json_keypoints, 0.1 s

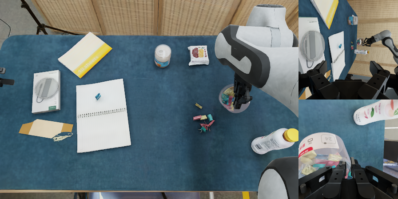R 516 -306 135, -49 -5 -87, -87 0 49, 8. L 551 536 158, 7 -96 -26, 2 -26 97, 85. Camera 234 -14 824, 37 3 -93, 7 -100 -1
{"right": {"points": [574.6, -300.7, 239.6, 528.4, -306.5, 128.1, 504.1, -306.4, 141.7]}, "left": {"points": [542.4, 652.1, 188.6, 552.4, 523.0, 208.4, 550.0, 549.9, 107.0]}}

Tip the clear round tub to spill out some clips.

{"right": {"points": [594.1, -336.6, 227.9, 550.0, -311.5, 118.7, 532.0, -312.0, 127.8]}, "left": {"points": [542.4, 652.0, 188.5, 552.5, 523.0, 208.3, 550.1, 549.8, 107.0]}}
